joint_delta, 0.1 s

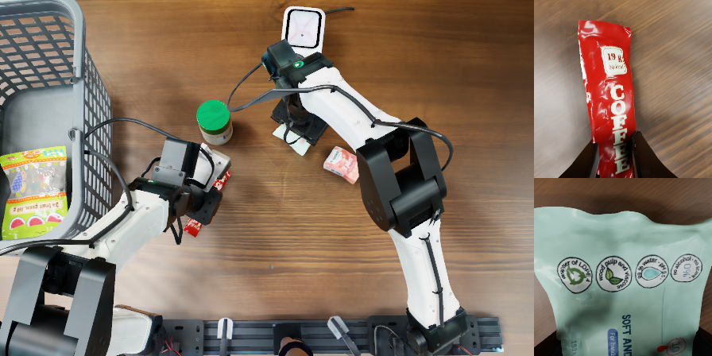R joints 29 136 108 -59 6 64, 419 -46 16, 9 -7 -99, -59 -81 0, 66. L joints -14 88 36 -21 9 13, 268 150 17, 25 -23 -94, -52 -85 7, 18. Camera 30 29 904, 30 0 -95, -2 -100 -1

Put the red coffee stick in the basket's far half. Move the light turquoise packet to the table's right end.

R499484555428500499496 L501448561377504492495
